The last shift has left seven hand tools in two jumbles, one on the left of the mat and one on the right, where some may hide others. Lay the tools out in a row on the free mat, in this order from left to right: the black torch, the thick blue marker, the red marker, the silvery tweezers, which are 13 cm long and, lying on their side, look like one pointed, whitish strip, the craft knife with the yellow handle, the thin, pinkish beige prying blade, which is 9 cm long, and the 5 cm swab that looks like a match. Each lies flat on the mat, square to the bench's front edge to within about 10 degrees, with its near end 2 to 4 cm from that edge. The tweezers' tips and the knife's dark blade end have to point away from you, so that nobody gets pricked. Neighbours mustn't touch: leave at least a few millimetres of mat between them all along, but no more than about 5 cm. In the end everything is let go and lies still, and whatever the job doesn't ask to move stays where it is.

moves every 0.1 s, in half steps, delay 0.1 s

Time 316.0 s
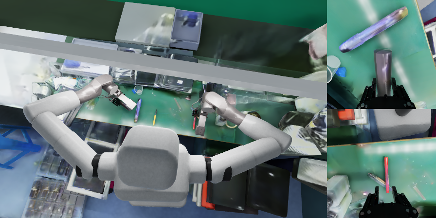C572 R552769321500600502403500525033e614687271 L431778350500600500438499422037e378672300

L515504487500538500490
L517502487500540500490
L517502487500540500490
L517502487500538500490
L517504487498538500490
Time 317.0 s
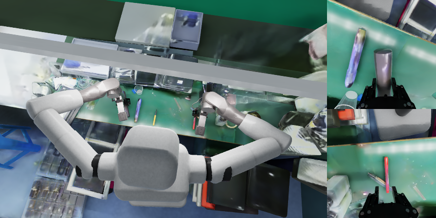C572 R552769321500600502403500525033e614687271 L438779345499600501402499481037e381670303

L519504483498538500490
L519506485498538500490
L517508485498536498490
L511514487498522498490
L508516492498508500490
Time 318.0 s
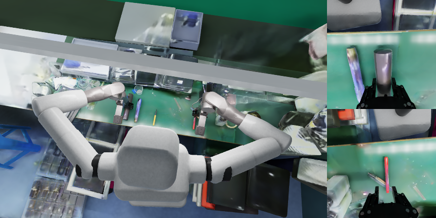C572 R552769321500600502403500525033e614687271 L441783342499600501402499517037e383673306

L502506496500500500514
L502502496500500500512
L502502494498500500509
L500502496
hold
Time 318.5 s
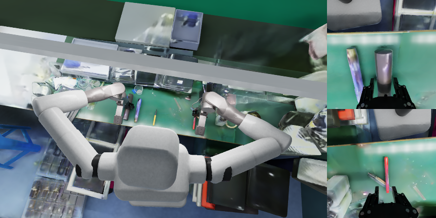C572 R552769321500600502403500525033e614687271 L442783342499600501401499517047e384673306

L502502496
L500502496
Le496508496
hold
hold
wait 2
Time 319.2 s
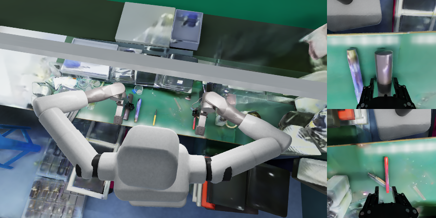C572 R552769321500600502403500525033e613687271 L441784341499600500401499517047e383674306

R494524500500496500491 L500474500
R490546499500492500491 L500450500
R488558493498492500494 L479446513
R490560493498492500500 L451456519
R490552495496494500500e489502525 L445464519
R494538494e491494523 L441476519
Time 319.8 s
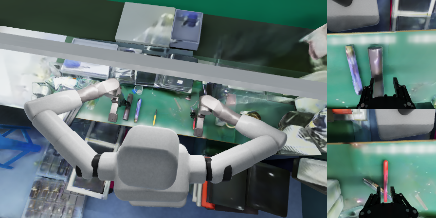C572 R550780321500600502402499520024e612690274 L435774343499600500402499518047e379670301

R500524502 L435484522e468510464
R500520502 L431488520e468514464
R500514498 L459494514
R500510498 L467496512
R498506500 L464494510
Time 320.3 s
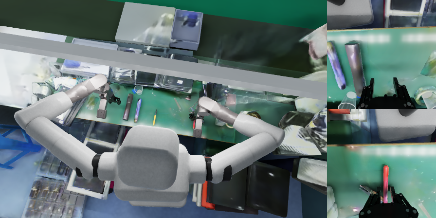C572 R549785321500600501402500519024e611690277 L422771347499600500402499518047e372671294

R498506500e497486510 L462494510
R498504498500498500477e499484510 L480494507
R502500502502498498477 L494496504
R500498502502500500488
R498500500500500500491
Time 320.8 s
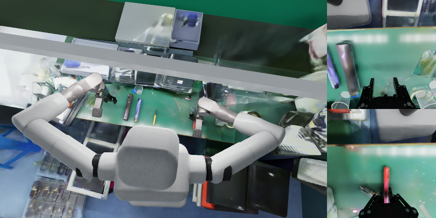C572 R549786321500600502402500519011e610689278 L416770348499600500402499517047e371671292

R500500500500500500491
R500500500500500500491
R500492500
R500484500
R500480500
R500480502
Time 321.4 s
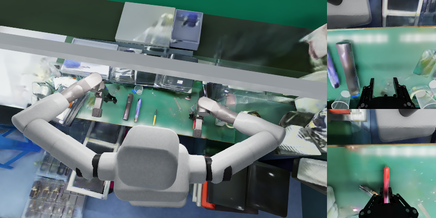C572 R549785321500600501402500519011e611688278 L416770348499600500401499517047e371671292

R500482502 Le504484504
R502484502e500480504 Le504482504
R500484502e500476504
R502484504
R500488502
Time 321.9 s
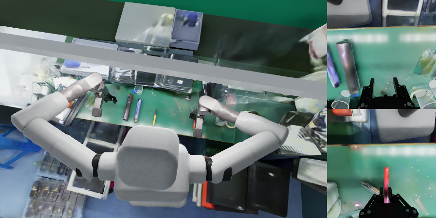C572 R549781321500600501402500519011e611685278 L416769348499600500401499517047e371670292

R500496500
hold
hold
hold
hold
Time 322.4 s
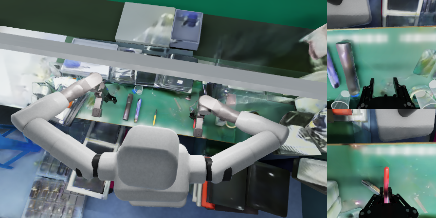C572 R549780321500600502402500519011e611684278 L416770348499600500401499517047e371669292

R476500501
R452500505
R432500508
R428500510
R424500510e452492567
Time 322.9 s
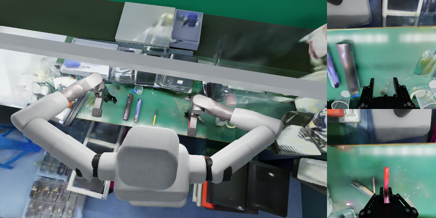C572 R540780322500600502402500519011e607685285 L416770348499600500401499517047e371669292

R452500507e466482546
R457498510
R443500511
R424500510
R450500507e456480542
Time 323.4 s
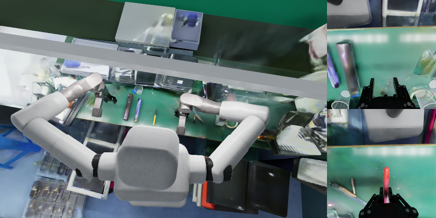C572 R526780324500600502402500519011e598684297 L416770348499600500401499517047e371669292

R450500507e452474541
R443498513
R425498512
R452500507
R452502507e450480529
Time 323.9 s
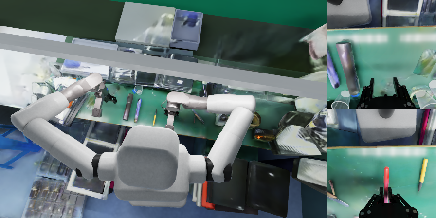C572 R510779326500600502402500519011e583682308 L416770348499600500401499517047e371669292

R438502509e432476536
R427498514
R452498509
R450500507500498500491
R438500509e433488520
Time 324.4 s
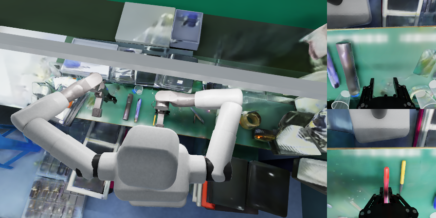C572 R497780328501600502402500518011e570680314 L416770348499600500401499517047e371669292

R422500508e421484520
R455500511
R452500509
R438500509
R426500508
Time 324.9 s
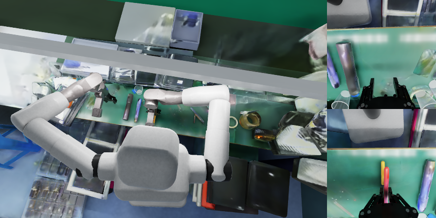C572 R482780330501600501402501518011e556679318 L416770348499600500401499517047e371669292

R450500505e450496503
R460508502e458498500
R464512508
R464514504
R472512502
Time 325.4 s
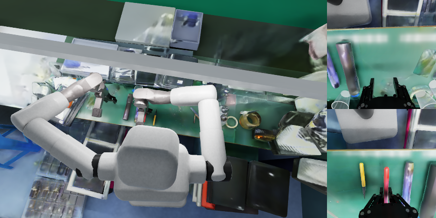C572 R470781332501600502402500518011e544680318 L416770348499600500401499517047e371669292

R484508501
R494512498
R500516498
R500518498
R498516500
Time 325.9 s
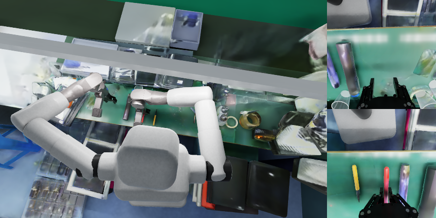C572 R468783332500600501402500518011e540683318 L416770348499600500401499517047e371669292

R498514500
R498512500
R500510500
R500506498500498500514
R498502500500498500514
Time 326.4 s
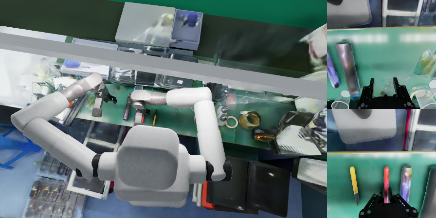C572 R468787332501600501402500518011e540684318 L416770348499600500401499517047e371669292

R498500500500498500511
hold
hold
hold
R502478500
R504456500
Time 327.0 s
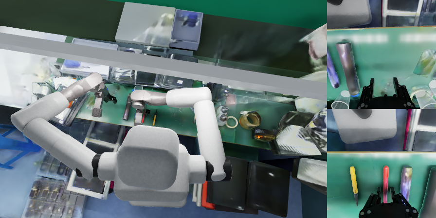C572 R468786331501600501401501517023e540684318 L416770348499600500401499517047e371669292

R532460498
R560476497
R568486496
R568490496
R572492494
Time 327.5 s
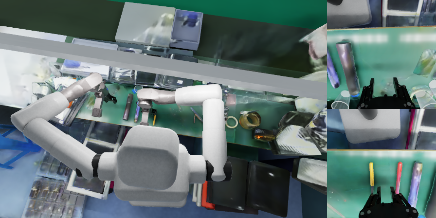C572 R478780330501600501401500517023e551678318 L416770348499600500401499517047e371669292

R574494494
R574494494
R576494494
R574494494e559468481
R574494492e557468479
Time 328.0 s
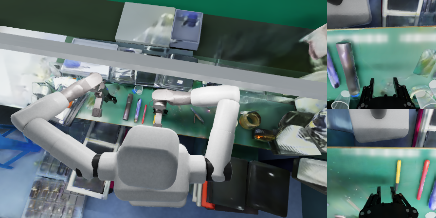C572 R496778328500600501401500517023e567674315 L416770348499600500401499517047e371669292

R576494492
R574494494
R572494494
R574494492
R572494492
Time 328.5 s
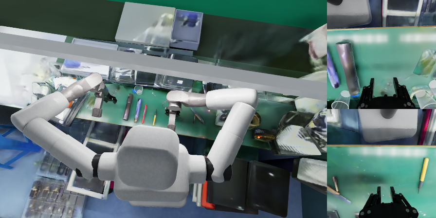C572 R515777326501600501401501516023e582669308 L416770348499600500401499517047e371669292

R572494492
R574494492e569504448
R574494492e569512442
R566494490
R558494493
